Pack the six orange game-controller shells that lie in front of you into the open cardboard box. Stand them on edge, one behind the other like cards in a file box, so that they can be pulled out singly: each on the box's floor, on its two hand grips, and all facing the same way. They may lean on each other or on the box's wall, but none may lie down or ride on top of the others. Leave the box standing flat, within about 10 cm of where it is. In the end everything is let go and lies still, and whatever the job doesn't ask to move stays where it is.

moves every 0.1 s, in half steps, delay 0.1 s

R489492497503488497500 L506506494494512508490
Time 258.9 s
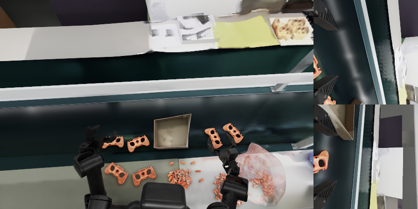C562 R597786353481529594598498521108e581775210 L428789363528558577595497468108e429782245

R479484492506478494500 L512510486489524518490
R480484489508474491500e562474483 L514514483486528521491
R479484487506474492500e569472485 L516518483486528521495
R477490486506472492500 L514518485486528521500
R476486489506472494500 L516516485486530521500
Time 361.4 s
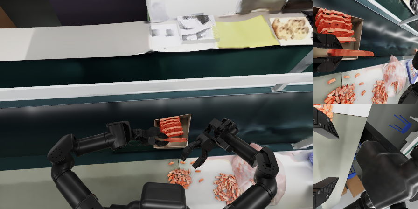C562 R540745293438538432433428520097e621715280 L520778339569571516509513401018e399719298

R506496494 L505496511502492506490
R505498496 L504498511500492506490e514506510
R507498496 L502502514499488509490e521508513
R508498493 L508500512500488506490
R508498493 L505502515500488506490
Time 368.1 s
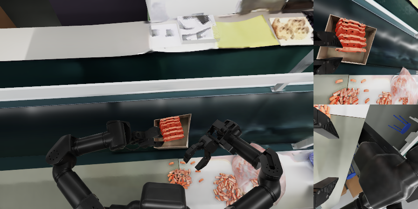C562 R543744291438538432433428520097e623713278 L512774338557579524523513404025e398719298

done
